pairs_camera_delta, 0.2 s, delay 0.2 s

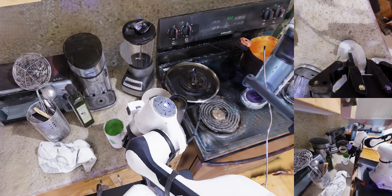R -87 169 791, -39 43 81, -35 75 -56, 22. Camera 832, 0 -60 -80

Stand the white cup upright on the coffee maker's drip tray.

position x=+7 y=-4 z=-1 rotation rx=+0.3 ry=+0.4 rz=+0.3 grip=-1
